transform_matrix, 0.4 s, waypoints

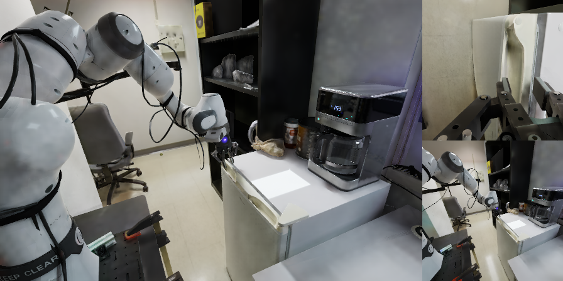R 583 378 22, 20 -1 -98, 98 -4 20, 33. Camera 200 -380 528, 34 85 -41, 91 -40 -7
matrix: 0.038 0.980 0.198 0.583 0.999 -0.037 -0.010 0.378 -0.002 0.198 -0.980 0.022; gripper: 0.033

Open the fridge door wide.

matrix: 0.036 0.979 0.201 0.591 0.999 -0.034 -0.011 0.378 -0.004 0.201 -0.980 0.010
